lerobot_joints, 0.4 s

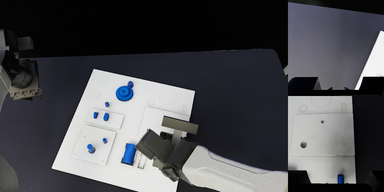R joints 47 84 45 -35 28 64, 214 -84 35, 50 -15 -85, -33 -94 -4, 35. L joints 6 108 94 -52 0 0, 411 295 137, 41 5 -91, 11 -99 0, 24. Camera 2 10 820, 49 -5 -87, -9 -100 0
{"right_j1.pos": 47.2, "right_j2.pos": 84.4, "right_j3.pos": 44.6, "right_j4.pos": -34.7, "right_j5.pos": 28.0, "right_j6.pos": 63.6, "right_grip.pos": 47, "left_j1.pos": 6.4, "left_j2.pos": 107.8, "left_j3.pos": 94.3, "left_j4.pos": -52.0, "left_j5.pos": 0.0, "left_j6.pos": -0.4, "left_grip.pos": 32}

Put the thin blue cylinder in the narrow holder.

{"right_j1.pos": 47.4, "right_j2.pos": 85.9, "right_j3.pos": 43.4, "right_j4.pos": -34.2, "right_j5.pos": 28.0, "right_j6.pos": 63.6, "right_grip.pos": 47, "left_j1.pos": 6.4, "left_j2.pos": 107.8, "left_j3.pos": 94.3, "left_j4.pos": -52.0, "left_j5.pos": 0.0, "left_j6.pos": -0.4, "left_grip.pos": 32}
